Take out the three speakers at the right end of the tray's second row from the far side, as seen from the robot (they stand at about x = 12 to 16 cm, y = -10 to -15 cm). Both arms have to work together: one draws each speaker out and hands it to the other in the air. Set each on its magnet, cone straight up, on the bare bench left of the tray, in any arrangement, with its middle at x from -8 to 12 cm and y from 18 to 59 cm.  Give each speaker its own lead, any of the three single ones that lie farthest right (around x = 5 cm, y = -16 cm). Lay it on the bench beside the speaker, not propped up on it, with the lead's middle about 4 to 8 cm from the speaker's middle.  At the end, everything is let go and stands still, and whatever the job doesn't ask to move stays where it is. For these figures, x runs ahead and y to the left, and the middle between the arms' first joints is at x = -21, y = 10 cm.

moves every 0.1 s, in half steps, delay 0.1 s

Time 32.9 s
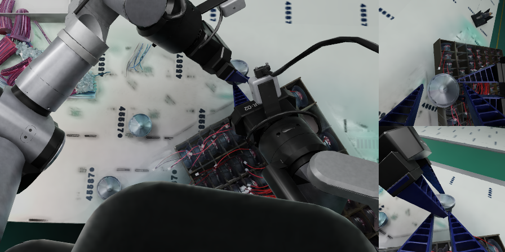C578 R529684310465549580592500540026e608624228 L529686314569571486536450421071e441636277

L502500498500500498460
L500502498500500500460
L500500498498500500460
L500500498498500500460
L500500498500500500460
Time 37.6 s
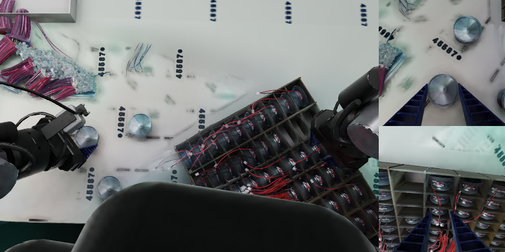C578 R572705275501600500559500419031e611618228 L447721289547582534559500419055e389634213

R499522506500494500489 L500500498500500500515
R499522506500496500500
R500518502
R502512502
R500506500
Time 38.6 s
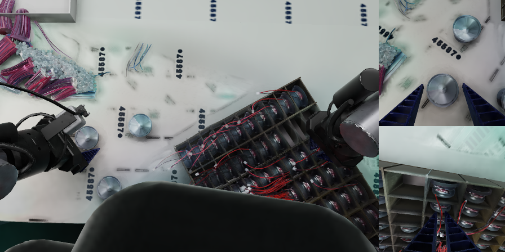C578 R572710276501600500562500422010e610621229 L447721288547582534559500419071e389633213

hold
hold
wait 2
R500484500 L503484504
R500468500 L507468507
R487444509502496500498 L499442516500494500500
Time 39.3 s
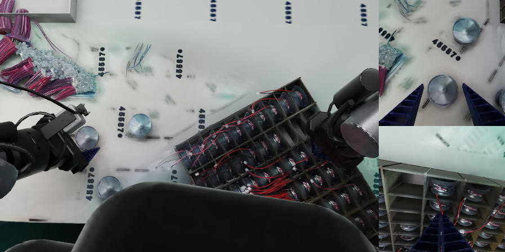C578 R571709276501600500562499422004e610620230 L448719289547582534559500419071e388633212

R472430512502492502498 L491426524502490498500
R427450525505480505498 L456424547507476495500
R392476534507470507498 L425432562511462492500
R368492534506464509498 L410438569513456493500
R371496536505464507498 L409442567511456492500
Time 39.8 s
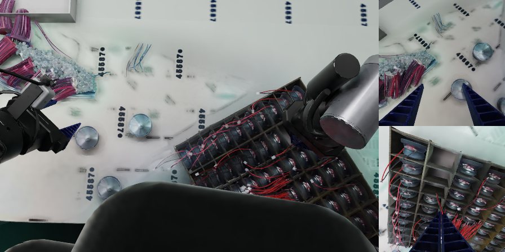C578 R554698281497600503574504433003e605621238 L437701300542577548575501434071e385628210

R371498536505464507498 L423452556511462492500
R371498536505464507498 L434462548509468494500
R373498538504464507498 L455474531505478495500
R373498538504464507498 L468482523504484497500
R373512538505466507498 L484494511500492498500
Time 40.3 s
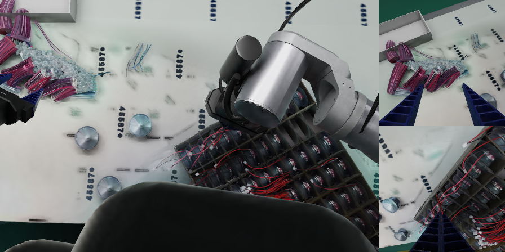C578 R519698290488599504592513462003e583627255 L421690312530571564590500457071e386627206

R374524535505468507498 L495500503
R407560527503478504498e403524513
R437592523502486502498e418530496
R473598505
R494584501
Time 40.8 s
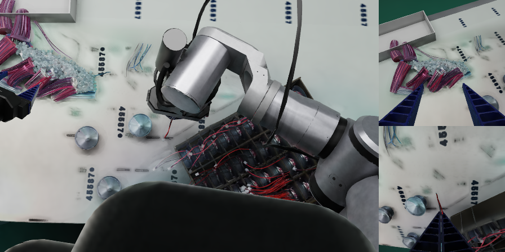C578 R494712297481598505597519484003e559632261 L420690313529571565591500459071e386627206

R502560500
R500540498
R500518502
R502506500
hold
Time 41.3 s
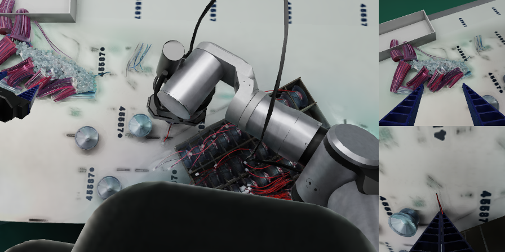C578 R493724297482598504597519483003e554635259 L420690313529571564591500459071e386627206

hold
hold
R500500500500500500514
R500500500500500500512
R500500500500500500508
hold
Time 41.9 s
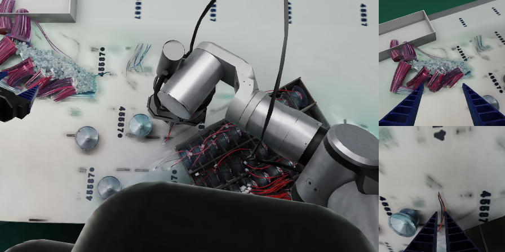C578 R493724297482598504597519483014e554635259 L420690313529571564591500459071e386627206

hold
hold
R502484500
R502468500
R504440501
R505420503
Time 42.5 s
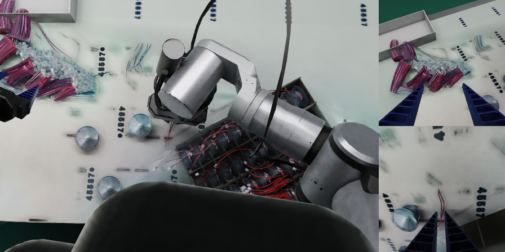C578 R494719296482598504597518483014e557634260 L420690313529571564591500459071e386627206

R524402497500508500500
R544394487500516498500
R580424472499530496500
R604454459497542496500
R622484449495548495500
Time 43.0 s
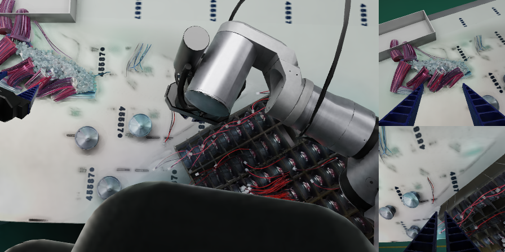C578 R508698292486599505592515465014e573629259 L420690313529571564591500459071e386627206

R621492451495548495500
R622498449493548493500
R622498449493550493500
R622498449495550493500
R622498449495550493500e581462417
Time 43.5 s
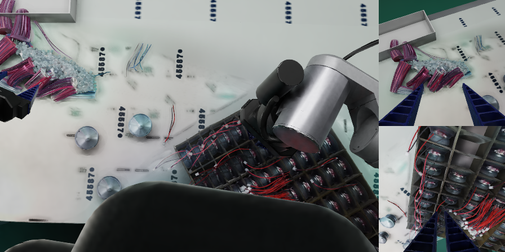C578 R540697279494600504567507426014e598627241 L420690313529571564591500459071e386627206

R615498453495548495500e569456419
R613498455495548493500
R591514464495538495500
R570528472497528496500
R540532484498518498500
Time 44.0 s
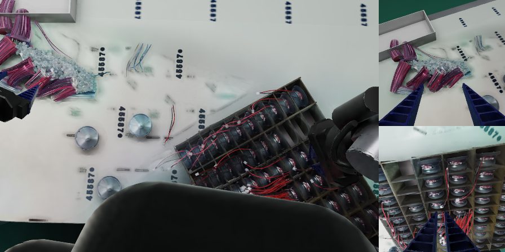C578 R567699269500600501533501406014e613618223 L420690313529571564591500459071e386627206

R519532492498508498500
R504518499
R501506496
hold
hold
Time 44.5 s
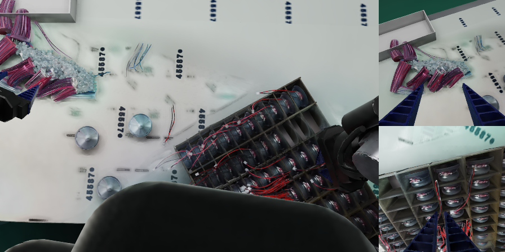C578 R571704267501600500528499404014e614619219 L420690313529571564591500459071e386627206

R498510500
R498518500
R498524498
R500526500
R500520498
R500514498
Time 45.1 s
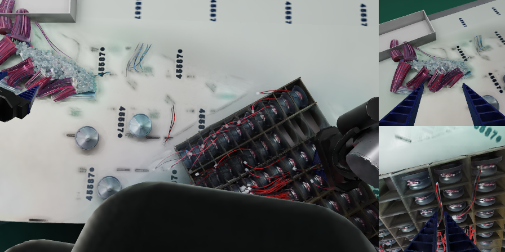C578 R571708267501600500528500404014e612621219 L420690313529571564591500459071e386627206

R500508500
hold
hold
hold
hold
R500500500500500500486
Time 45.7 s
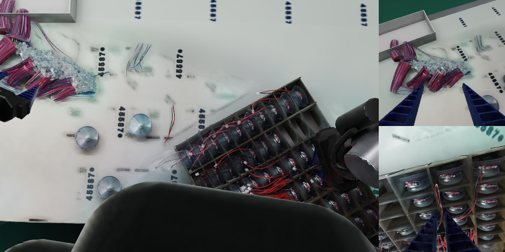C578 R571710267501600500528499404014e612622219 L420690313529571564591500459071e386627206

R500500500500500500486
hold
hold
hold
hold
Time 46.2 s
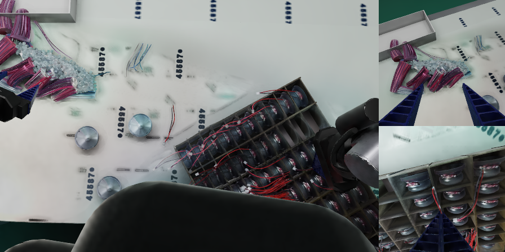C578 R571710268501600500528500404003e612622219 L420690313529571564591500459071e386627206

R500498498
hold
R500484498
R500470498
R484448503502494502500
R470432502504488501500
R424452499507472505500
R387480494507460507500
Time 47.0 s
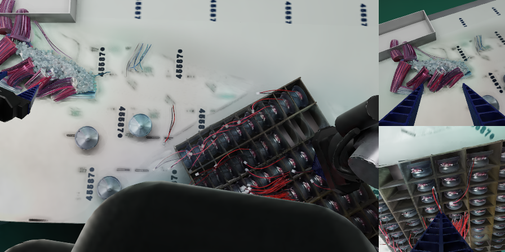C578 R566700266501600500534500406001e612620222 L420690313529571564591500459071e386627206

R365494486506452509500
R363496489508450509500
R363496487508452509500
R362496485507452507500
R365498486507450507500
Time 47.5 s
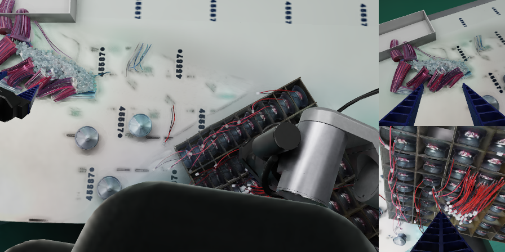C578 R532698263492600505569509428001e598631236 L420690313529571564591500459071e386627206

R365498486507450507500
R367500488507452507500
R367500488507452507500
R369514489507456507500e396498553
R371526489507456507500e396494543
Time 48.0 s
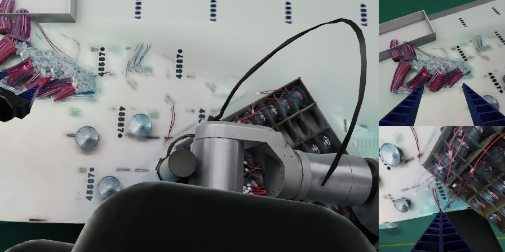C578 R496699259483598506592518466001e573639250 L420690313529571564591500459071e386627206

R405564494505468503500
R432594497502480502500
R471596500500492500500
R490582500
R498560502
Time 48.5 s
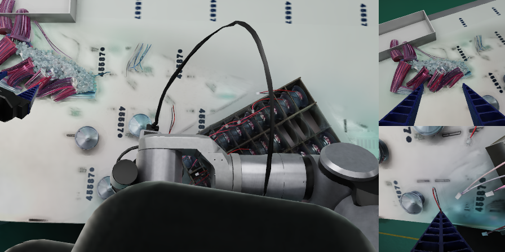C578 R476716257478597505597523488001e556641253 L420690313529571564591500459071e386627206

R498540498
R498518500
R500506500
hold
hold
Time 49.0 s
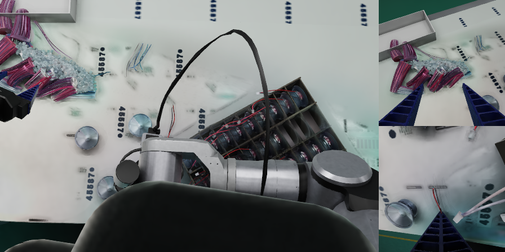C578 R476724257478598504597522488001e555643251 L420690313529571564591500459071e386627206

hold
R498500502502500500514
R498500500502500500514
R500498498500500500510
hold
hold
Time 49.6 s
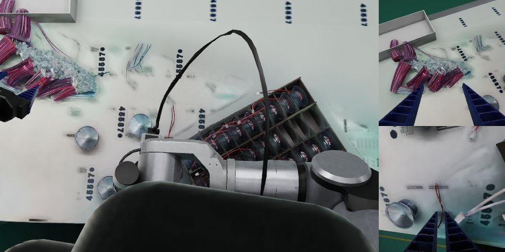C578 R476724257478597505597522488014e555643251 L420690313529571564591500459071e386627206

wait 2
R500484502
R502470502
R504442501
R506422501
R523402502500510500500
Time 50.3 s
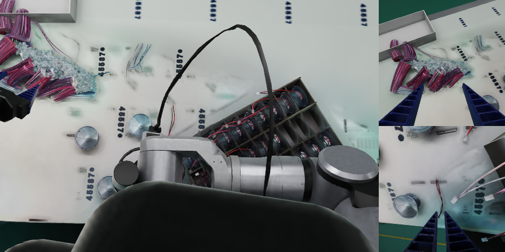C578 R478715257479598504597521487014e558641252 L420690313529571564591500459071e386627206

R545390499498520500500
R571424500496532499500
R590462502496546499500
R602488498493550497500e594490471
R599494497493550497500e591484468
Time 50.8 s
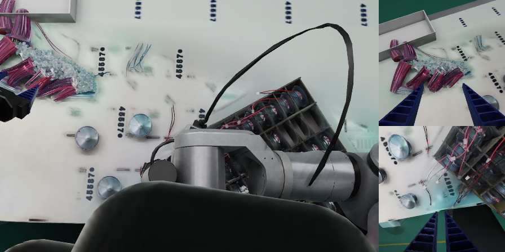C578 R495698257483598507589518458014e572638252 L420690313529571564591500459071e386627206

R599498497493550497500
R599500497493550497500
R599500497493552497500
R598498499493552497500
R598498499493552497500
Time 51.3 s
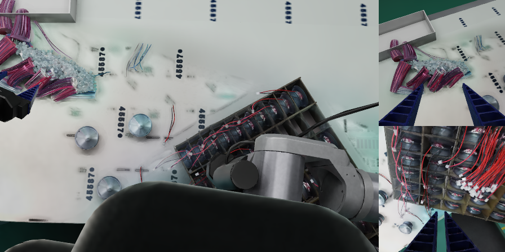C578 R522697257490599507559512420014e595633239 L420690313529571564591500459071e386627206

R600500499495552497500
R599500497493552497500e565450436
R599500497493552497500e557446438
R602500500495552495500
R602500498493552495500
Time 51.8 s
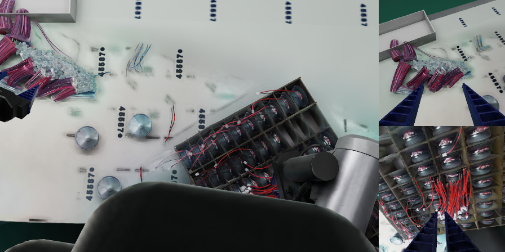C578 R548697257496600505515505401014e611621222 L420690313529571564591500459071e386627206

R598502501493550497500
R596502501493548497500
R580516500495540497500
R566530501497532496500e504496469
R536534497498518498500e496516478
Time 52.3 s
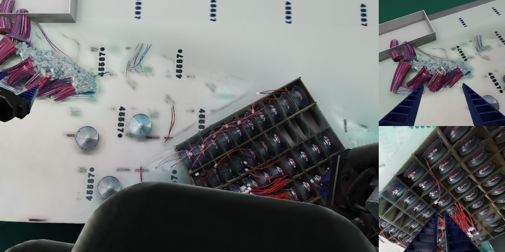C578 R571699257500600500475500403014e618609211 L420690313529571564591500459071e386627206

R514534499498508500500
R502520500
R502508498
hold
hold
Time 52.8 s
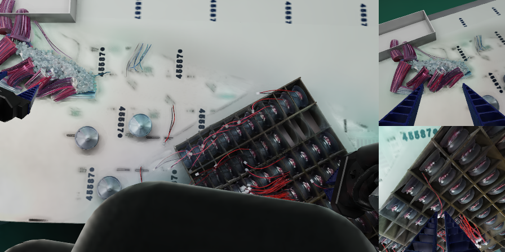C578 R574704257501600499469499405014e618612208 L420690313529571564591500459071e386627206

R498510498500494500500
R498520498500486500500
R498524498500488500500
R498524500500494500500
R498520500
R500514502
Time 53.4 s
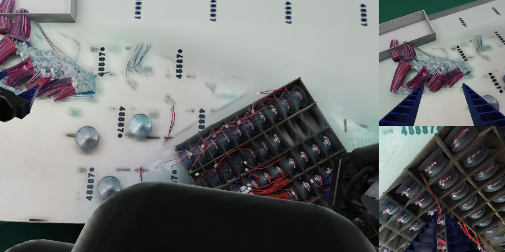C578 R574709256501600499476499403014e617615208 L420690313529571564591500459071e386627206

R500506502
hold
hold
hold
R500500500500500500486
R500500500500500500486
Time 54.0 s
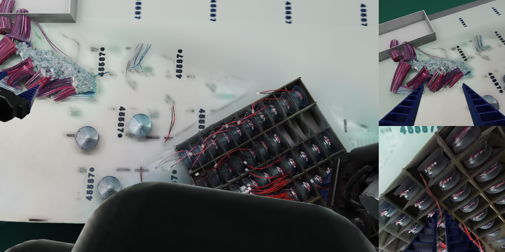C578 R574710256501600499476499403009e616616208 L420690313529571564591500459071e386627206

hold
hold
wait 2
R500486500
R500472500
R491448506502496500498
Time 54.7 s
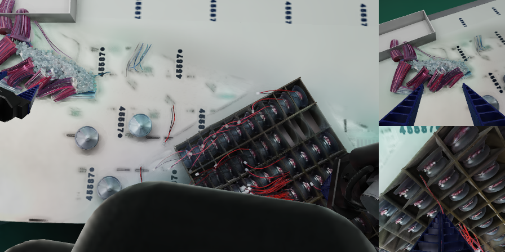C578 R574709256500600499476499403003e617615209 L420690313529571564591500459071e386627206

R479434506504492501498
R438450514509478504498
R402474520511466506498
R374490521512460510498
R370496522512458510498
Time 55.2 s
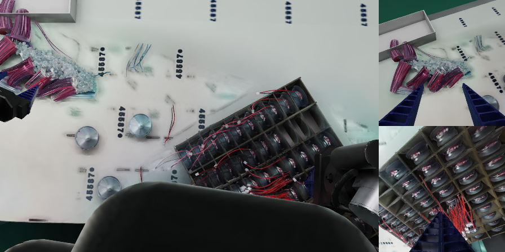C578 R559698259497600505494505400003e615617214 L420690313529571564591500459071e386627206

R369498520512456510498e440582555
R371498519514456507498e432576556
R371498519512458510498
R372498521512458510498
R374500523514458507498
